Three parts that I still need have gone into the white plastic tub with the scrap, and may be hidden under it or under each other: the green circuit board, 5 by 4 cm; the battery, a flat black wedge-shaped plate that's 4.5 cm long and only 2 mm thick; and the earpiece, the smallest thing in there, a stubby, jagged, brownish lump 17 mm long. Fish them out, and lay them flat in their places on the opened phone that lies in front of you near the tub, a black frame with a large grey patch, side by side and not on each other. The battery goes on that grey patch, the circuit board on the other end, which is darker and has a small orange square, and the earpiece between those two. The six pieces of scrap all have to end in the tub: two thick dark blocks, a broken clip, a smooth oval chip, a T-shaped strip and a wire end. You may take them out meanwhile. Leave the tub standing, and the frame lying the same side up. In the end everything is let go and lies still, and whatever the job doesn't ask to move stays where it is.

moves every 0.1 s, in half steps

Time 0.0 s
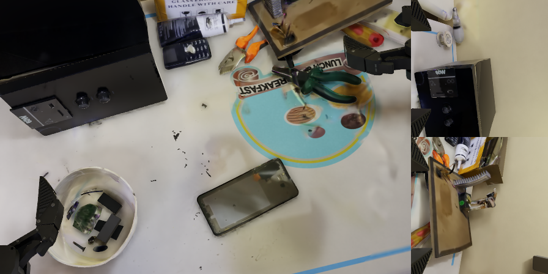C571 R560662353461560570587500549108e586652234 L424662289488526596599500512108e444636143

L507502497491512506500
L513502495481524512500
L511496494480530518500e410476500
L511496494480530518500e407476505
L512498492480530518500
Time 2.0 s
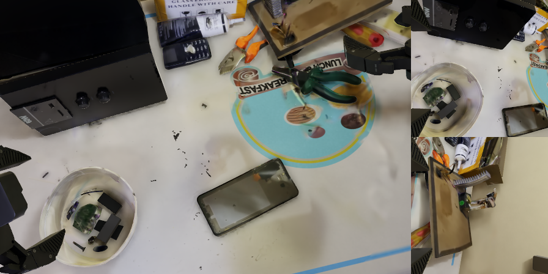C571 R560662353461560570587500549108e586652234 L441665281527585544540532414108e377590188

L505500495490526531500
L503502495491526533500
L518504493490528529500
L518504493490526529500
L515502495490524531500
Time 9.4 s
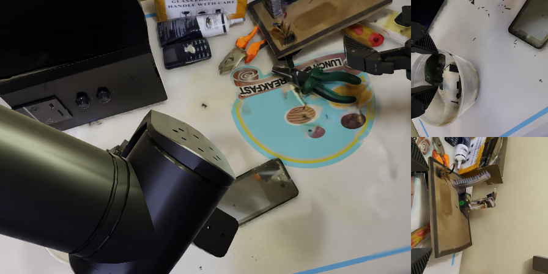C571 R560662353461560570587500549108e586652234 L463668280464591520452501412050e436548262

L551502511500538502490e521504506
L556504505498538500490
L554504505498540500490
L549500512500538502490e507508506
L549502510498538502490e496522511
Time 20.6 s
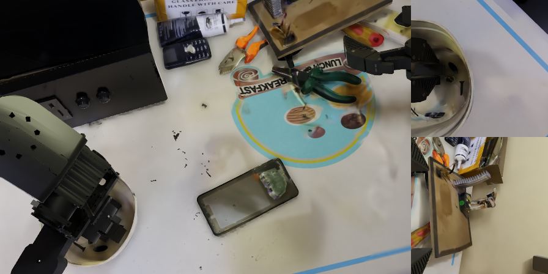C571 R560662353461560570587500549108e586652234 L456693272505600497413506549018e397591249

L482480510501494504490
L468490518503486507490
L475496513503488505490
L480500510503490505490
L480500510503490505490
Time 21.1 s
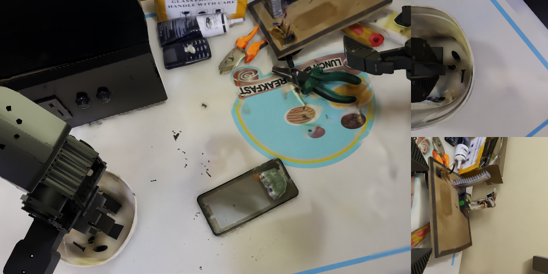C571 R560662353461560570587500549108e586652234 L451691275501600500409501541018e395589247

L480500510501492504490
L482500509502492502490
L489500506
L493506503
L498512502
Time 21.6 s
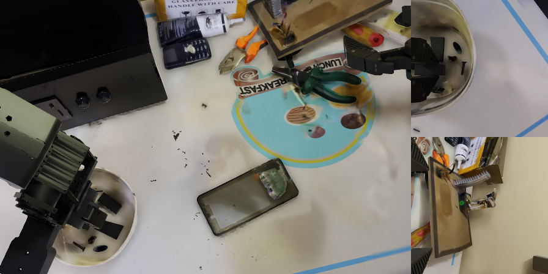C571 R560662353461560570587500549108e586652234 L448692277499600501407499537018e394589246

L498514500
L498514500
L500508500
hold
hold
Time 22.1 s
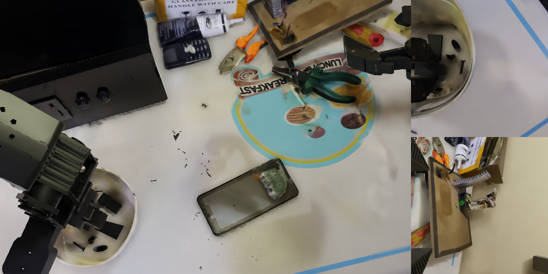C571 R560662353461560570587500549108e586652234 L447694277499600501407499537018e394590246

hold
hold
L500500500500500500514
L500500500500500500508
L500500500500500500505
hold
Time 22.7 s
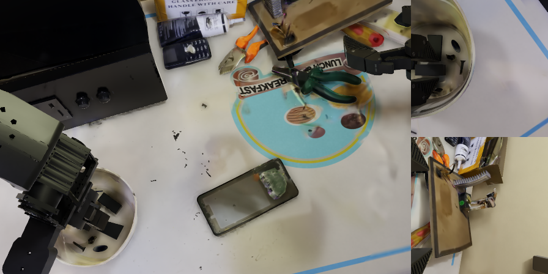C571 R560662353461560570587500549108e586652234 L448694277499600501407499537025e394591246

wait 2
L500488498
L502474498
L518478491500486500500
L529490488500472500500
L524498484500480498500
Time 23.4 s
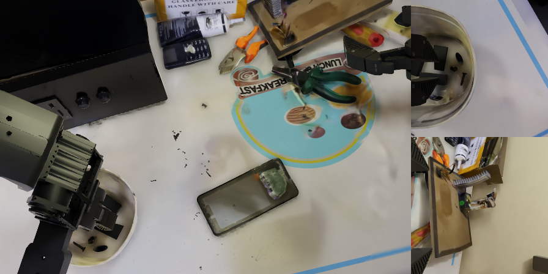C571 R560662353461560570587500549108e586652234 L452690275500600500403499526025e393590245

L508500489500446498500
L501500496500404500500
L497502495498390500500
L503500495498392498500
L503500495500392498505e484514468
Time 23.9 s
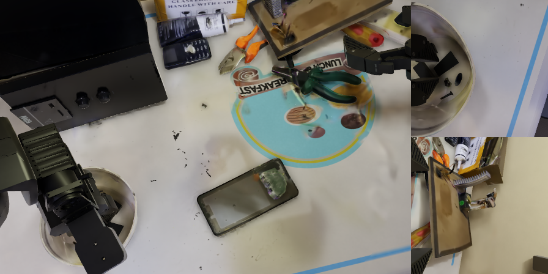C571 R560662353461560570587500549108e586652234 L452690275500600500419500441026e387596234

L506498493500400498505e493514482
L502498492500436500500
L513502488500468500500
L518504490500478500500
L521504488500482498500
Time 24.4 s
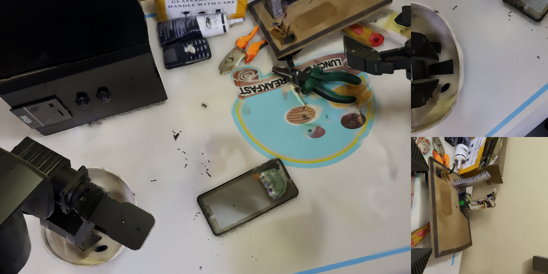C571 R560662353461560570587500549108e586652234 L453691273499600500453500412030e386599233

L518502491500486498500
L511506494500484500500
L506510499500482500500
L504514499500482498500
L504512501500484498500
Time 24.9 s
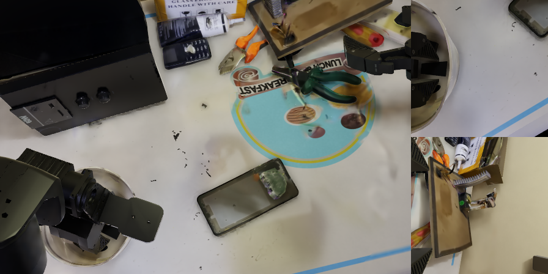C571 R560662353461560570587500549108e586652234 L455694272500600500469500405030e388602234

L504506499500492500500
hold
hold
hold
hold
L500504502
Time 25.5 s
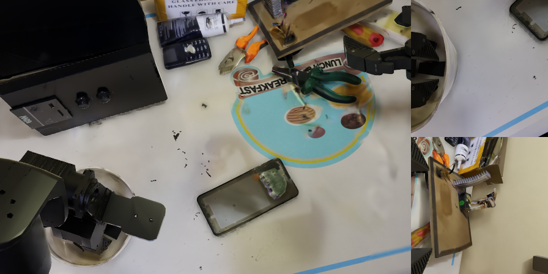C571 R560662353461560570587500549108e586652234 L456694272500600500471500404030e389604235

L500510502
L500512502
L500512500
L498506500
L498502498
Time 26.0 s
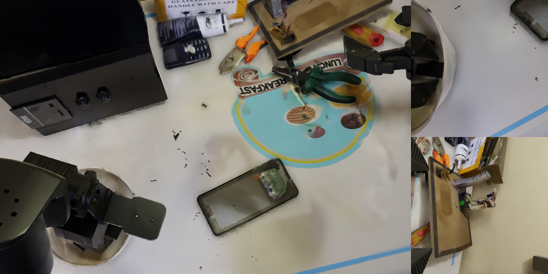C571 R560662353461560570587500549108e586652234 L456696273500600500471500404030e389604235

L498502498500500500484
L498502500500500500484
L498502500500500500488
L498502500500500500491
L498502500500500500491
L498502500500498500491
L498482500
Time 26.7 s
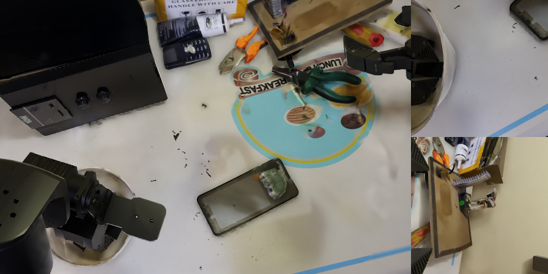C571 R560662353461560570587500549108e586652234 L456696272500600500471500404024e389604234

L498460500
L501420504
L501394506
L502382509
L502384509
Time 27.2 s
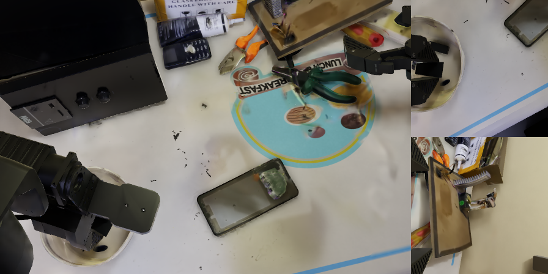C571 R560662353461560570587500549108e586652234 L456674271500600499471499404024e386596234

L502430509
L500476508e499480504
L498496500e500488502
L498496502
hold
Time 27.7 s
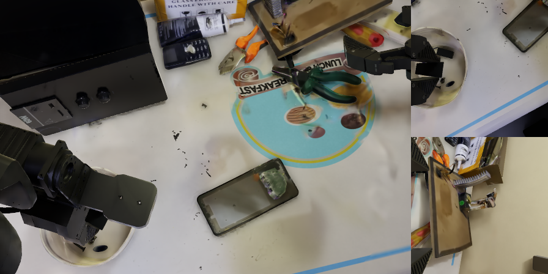C571 R560662353461560570587500549108e586652234 L456668273500600500471500404024e386591235

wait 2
L530500504500512500490
L559500512500522500490
L570500517500526500490
L543500511500514500490
L543502511500514500490
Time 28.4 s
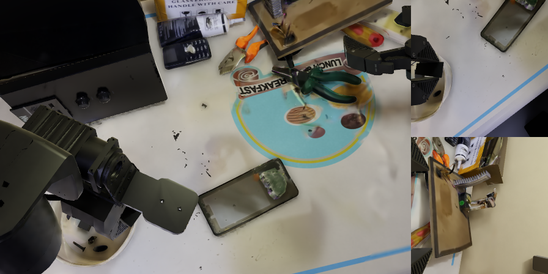C571 R560662353461560570587500549108e586652234 L468668275500600500457500410024e394592245

L560504516500520500490
L572504517500524500490
L543504511500514500490
L543510511500516500490
L558518514500524500490e551496541
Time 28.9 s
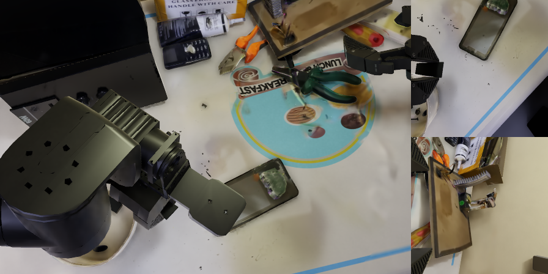C571 R560662353461560570587500549108e586652234 L483670278500600500441500419024e404592255

L559518512500526500490e551494539
L552522517502524502490
L558530518500526500490
L551528511500524500490
L549530512500524500490
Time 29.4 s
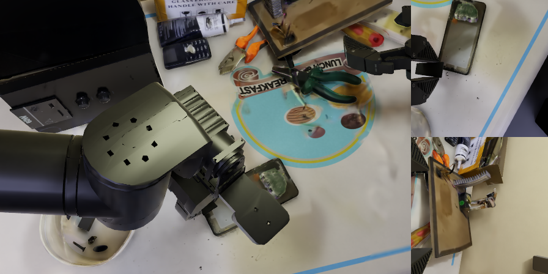C571 R560662353461560570587500549108e586652234 L497676281500600500423500436024e417593264

L556536514500528500490
L545532511500522502490
L531536506500514502490
L527540508500510500490
L524538505500508500490
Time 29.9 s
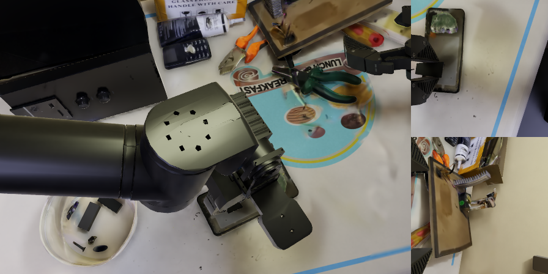C571 R560662353461560570587500549108e586652234 L507685283500600500414500449024e428597267

L516528503500506500490
L506524501e507526495
L502524500e501530494
L503522496
L502516500
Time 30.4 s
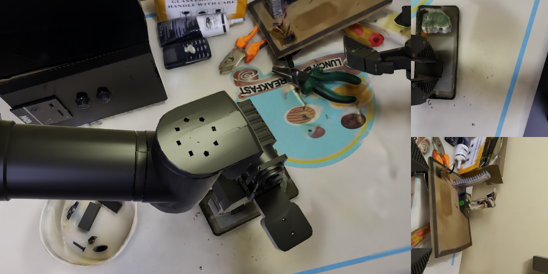C571 R560662353461560570587500549108e586652234 L508690284500600500413500451024e430602267

L500516500
L500516498
L502516498e501524494
L502514500e500526492
L502508498
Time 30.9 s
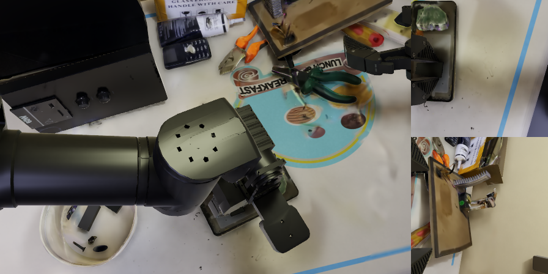C571 R560662353461560570587500549108e586652234 L508694283500600500413500451024e430605266

hold
hold
hold
L500500500500500500514
L500500500500500500508
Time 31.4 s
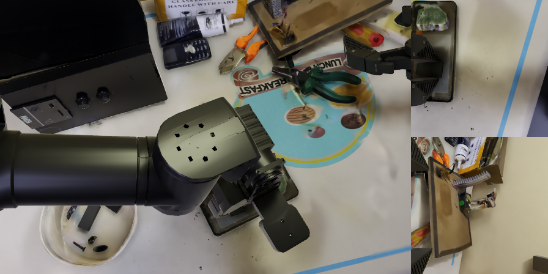C571 R560662353461560570587500549108e586652234 L509694284500600500413500451028e430606266

L500500500500500500505
hold
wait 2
L500466500
L500434500
L474424499498508498500
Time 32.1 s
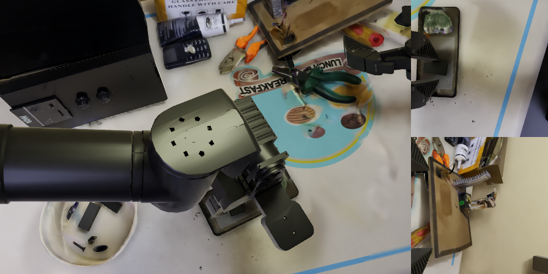C571 R560662353461560570587500549108e586652234 L508688283500600499413499451031e429603266

L442430492495516497500
L430448492492518498540
L437460491495518497540
L441468490494516499540
L438472491494516499527
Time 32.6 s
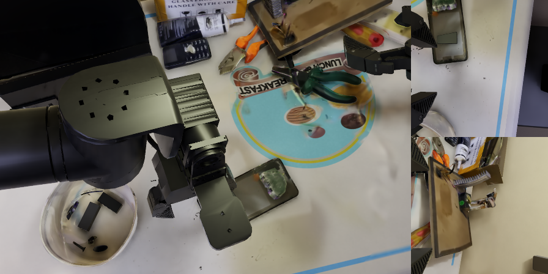C571 R560662353461560570587500549108e586652234 L491675280501600492406498467073e412595261

L437474491495518497515
L435476491494516499507
L437478491494514499500
L435484491494514499500e463470474
L435486491494514499500e464470474
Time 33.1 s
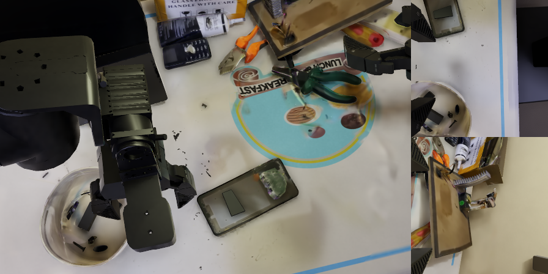C571 R560662353461560570587500549108e586652234 L476670277502599487402499480084e402590254

L431492490494514499500
L431496490494512499500
L435498491496510499500
L460500494498506500500
L468500495498504502500
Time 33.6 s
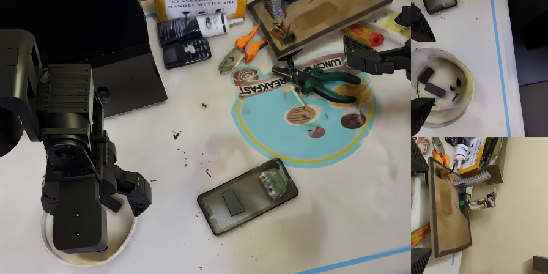C571 R560662353461560570587500549108e586652234 L460669274501598482400500491084e395588247

L467500493496506501500e491486492
L466500495496506499500e492484490
L472500496
L478500496498504500500
L484500497
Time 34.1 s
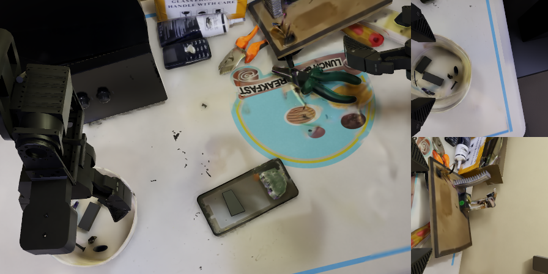C571 R560662353461560570587500549108e586652234 L453669273501598480400500496084e393586245

L486500499
L484500499500502500500
L484500497498504500500
L486500497
L492500498
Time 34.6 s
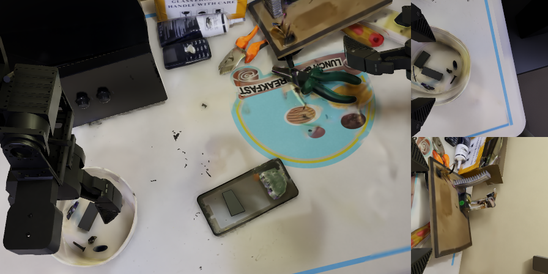C571 R560662353461560570587500549108e586652234 L450669273501598479400500498084e392586244

hold
hold
hold
L499518496496512499460
L497538493493524496460
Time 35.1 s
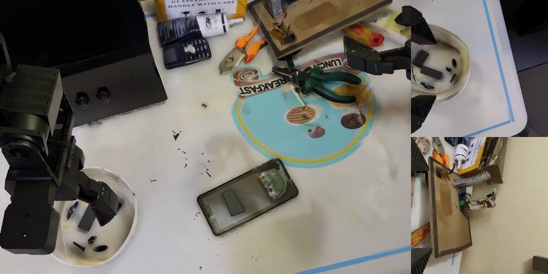C571 R560662353461560570587500549108e586652234 L449671272500597478400501504068e393587245

L500550490489528494460
L498550489489528494460
L499552487493516496470
L501548486496504499481
L503540486498500500493
